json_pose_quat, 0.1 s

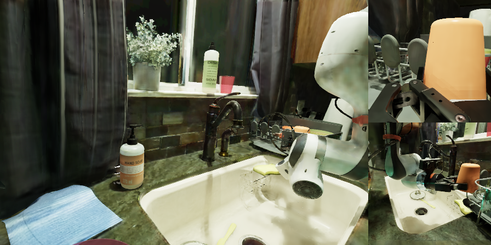R 465 -242 95, 48 -86 17, -88 -48 1, 74. Camera 126 600 296, 81 -55 -19, -55 -83 6
{"arm": {"position": [0.465, -0.242, 0.095], "rotation": [0.392, 0.558, -0.325, 0.655], "gripper": 0.074}}

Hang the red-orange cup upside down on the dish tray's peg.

{"arm": {"position": [0.463, -0.242, 0.094], "rotation": [0.392, 0.561, -0.325, 0.653], "gripper": 0.088}}
